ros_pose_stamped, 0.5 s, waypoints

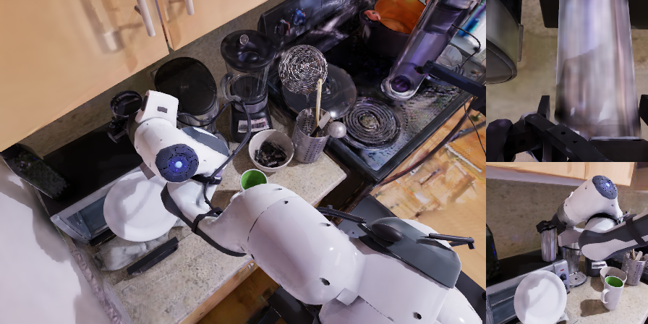R 740 176 368, 85 -13 -51, 14 99 -1, 88. Camera 202 303 1006, 33 -32 -89, -70 -72 0
pose: {position: {x: 0.7401, y: 0.1760, z: 0.3684}, orientation: {x: 0.061, y: 0.866, z: -0.039, w: 0.495}}
gripper: {position: 0.0878}

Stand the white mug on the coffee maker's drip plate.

pose: {position: {x: 0.6696, y: 0.1717, z: 0.3614}, orientation: {x: 0.031, y: 0.898, z: -0.028, w: 0.439}}
